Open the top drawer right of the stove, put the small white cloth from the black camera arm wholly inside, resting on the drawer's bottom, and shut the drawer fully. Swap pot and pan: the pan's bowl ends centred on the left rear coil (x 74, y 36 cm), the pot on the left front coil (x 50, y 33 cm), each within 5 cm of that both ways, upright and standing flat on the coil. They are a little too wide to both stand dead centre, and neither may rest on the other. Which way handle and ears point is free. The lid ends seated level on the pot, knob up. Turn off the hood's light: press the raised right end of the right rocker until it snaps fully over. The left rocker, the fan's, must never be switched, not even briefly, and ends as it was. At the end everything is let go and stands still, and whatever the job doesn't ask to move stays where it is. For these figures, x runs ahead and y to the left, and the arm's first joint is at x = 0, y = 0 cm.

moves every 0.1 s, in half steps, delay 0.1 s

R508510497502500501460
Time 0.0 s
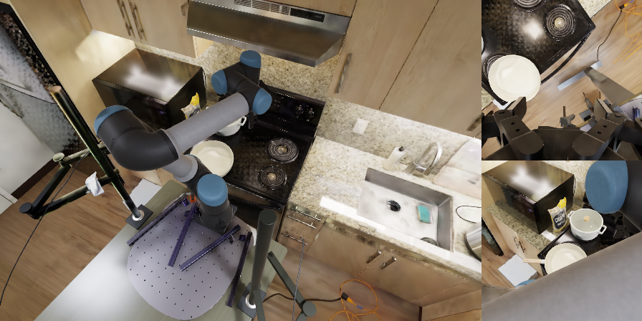C553 R503705457496600498540499408085

R516520491504502501460
R542552480509504504460
R564580470515508506490
R591614457522510509460
R610638447526512510465
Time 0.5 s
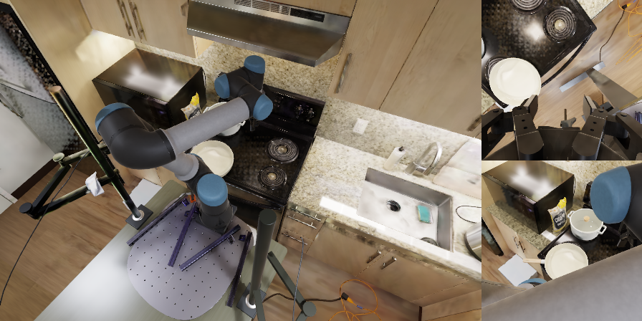C553 R508709456495600501538503408051

R623656440530514512478
R631666436532516513478
R634670433532516513490
R635674431533516513500
R635674431533516513500
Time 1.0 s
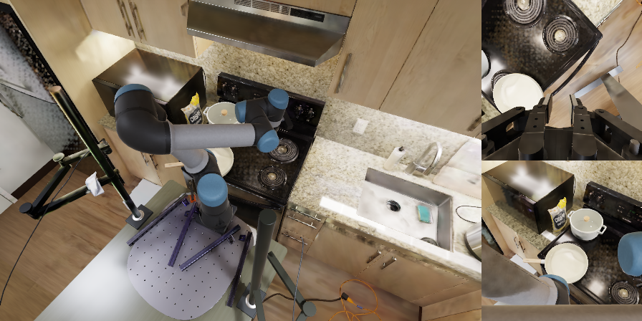C553 R527732447490598517531519407023

R635674431533516513500
R635674431533516513500
R635674431533516513500
R635676431533516513500
R634676433533516513500
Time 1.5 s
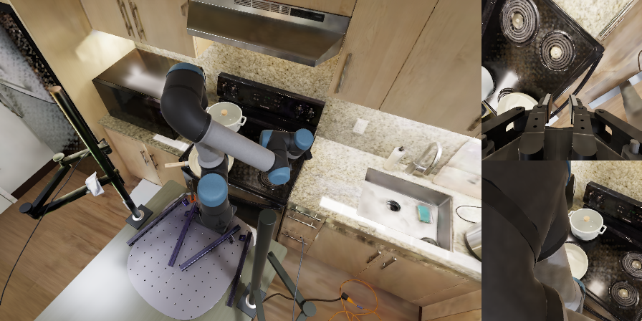C553 R548757438486593534521536409023

R632678434533516513500
R631680436535516514500
R628682439535516514500
R624686442535516514500
R620692447535516514500
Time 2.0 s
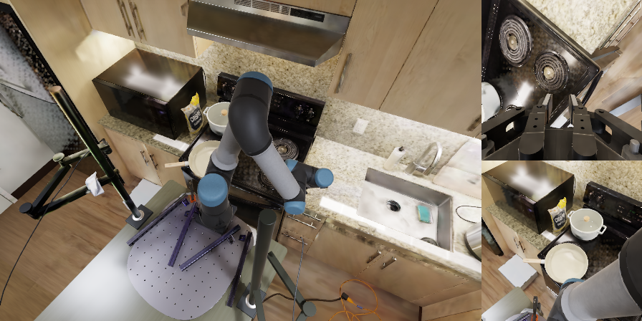C553 R569783428483584551510553416023

R616696452535516514500
R610702458535516514500
R604706462535516514500
R594710469535518514500
R588714473535518514500
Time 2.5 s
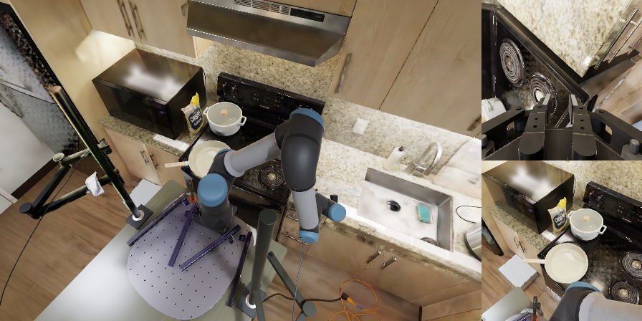C553 R587812421482573567499568426023

R580718478535518514500
R574720482535518514500
R565722487535516514500
R559724493533516513500
R548714498532516513500
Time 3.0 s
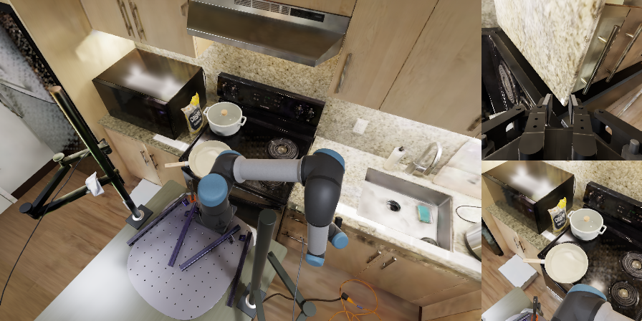C553 R600844417484558580488579440023

R540700501530514512500
R529662503523512512500
R519626506518510509500
R509584504512506507500
R503550503507504503500
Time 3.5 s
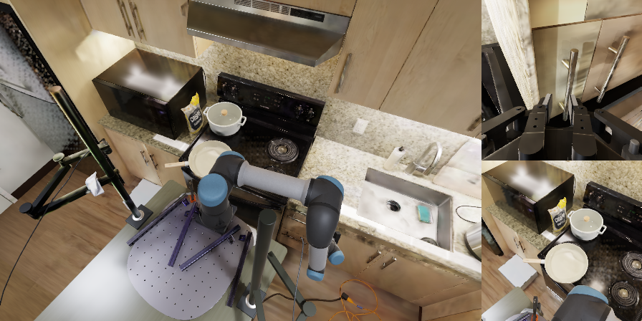C553 R606871417487546588480586452023

R499528502
R497514503
R495508502
R495504502
R496504500
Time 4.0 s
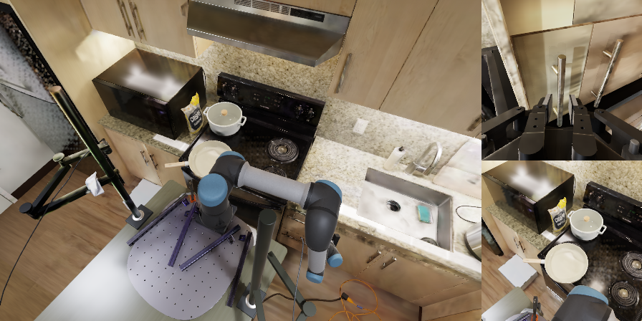C553 R607875418488544589479586454023

R496502500
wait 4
R498502510
R497506518
R494518541
R491526561
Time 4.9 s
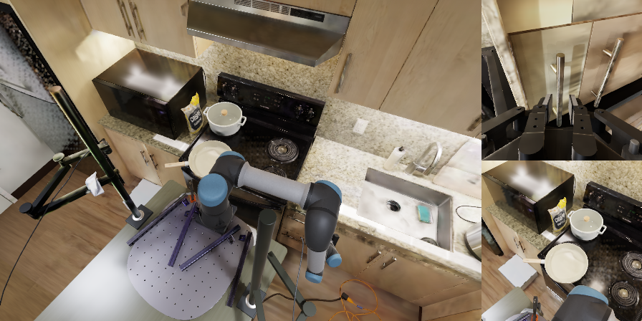C553 R606876418488544589479587455023

R488534573
R488536577
R490534567
R492530557
R495520539
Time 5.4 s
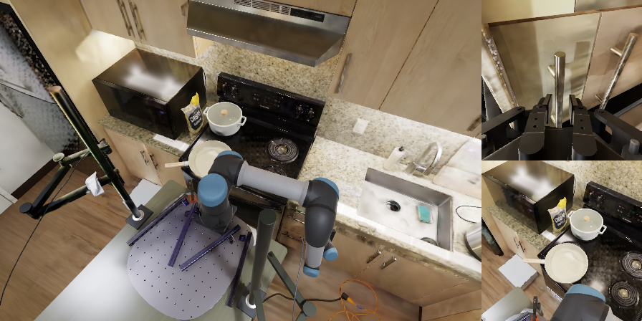C553 R605880428488543589479587455023

R498514525
R500508515
R501504509
R502502505
hold
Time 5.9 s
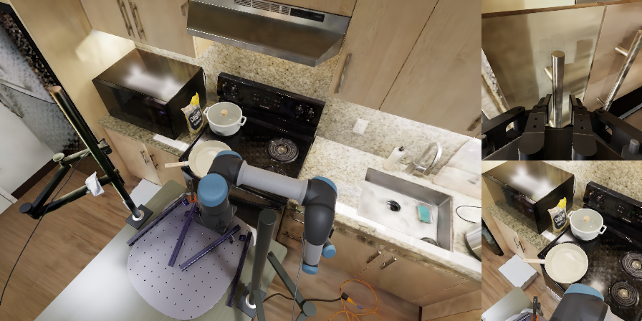C553 R604882432488543589479587455023

hold
hold
hold
R497500490
R492500482
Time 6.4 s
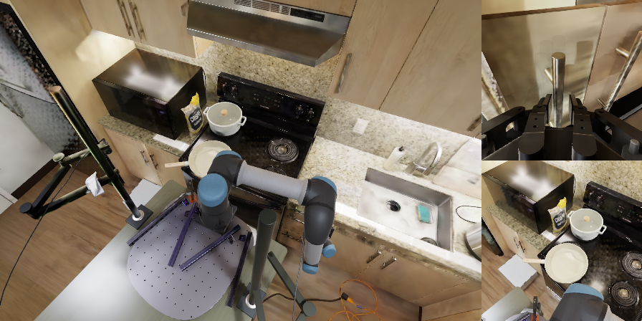C553 R604883432488544589478587455023

R479500455
R467500431
R452498399
R439498372
R430498353
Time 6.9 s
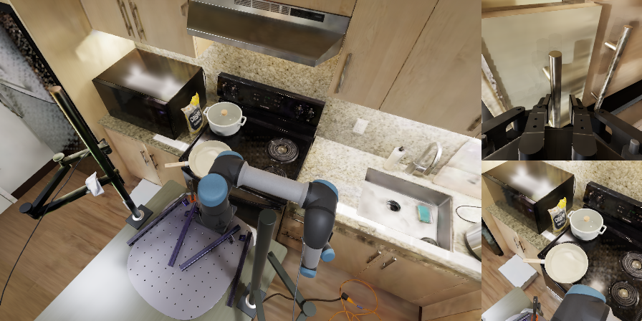C553 R601883425488543589478587455023

R423498342
R421498337
R420498334
R426498345
R432498358
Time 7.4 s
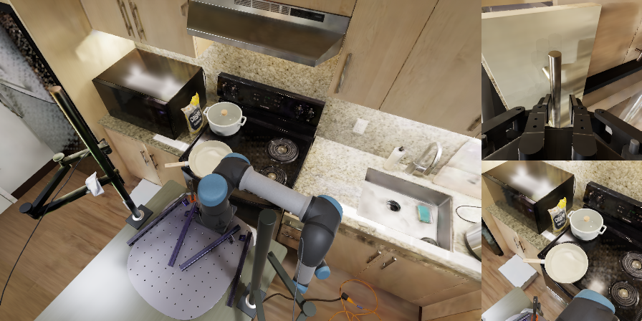C553 R590883403488543589478587455023

R447498386
R458498412
R472496441
R483496463
R490496477
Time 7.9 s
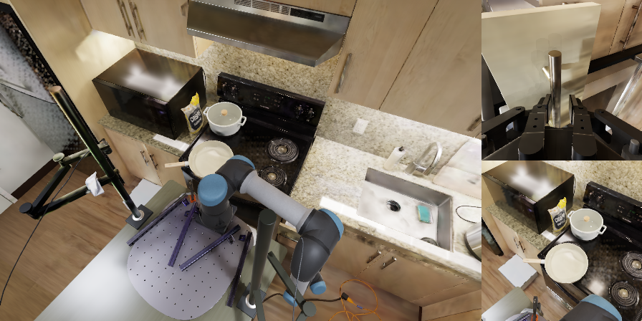C553 R583883388488543589478587455023

R494498487
R497498490
R499498493
R499498493
R498498495
R500490483
R503482471
R492448477492486503500
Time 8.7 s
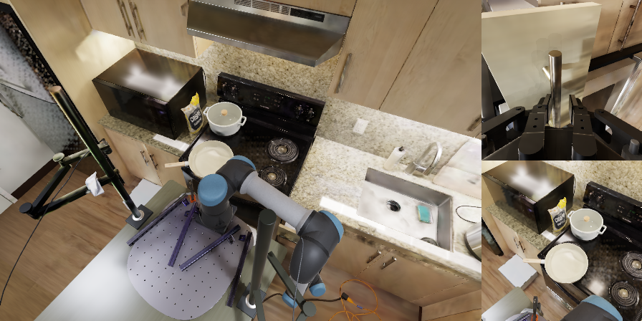C553 R582883386488543589478587455023

R482414486486476507500
R462376519475458514500
R443348550467444519500
R430330578459434522500
R422320594456428523500
